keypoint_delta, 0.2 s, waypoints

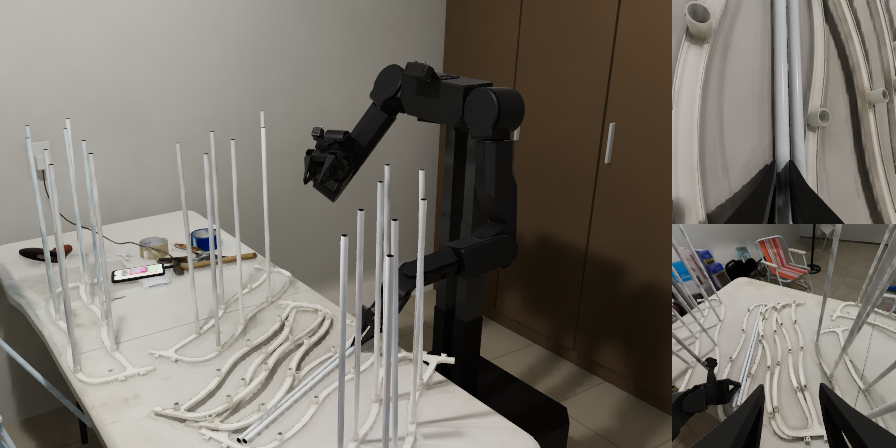R -60 534 1799, -38 46 -80, -89 4 44, 42. L 51 905 1579, -59 76 -26, -77 -43 48, 10. Camera 921, 0 34 94, 100 0 0

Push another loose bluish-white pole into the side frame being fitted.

R502501500502498497494498502 L504494496508504495492496505
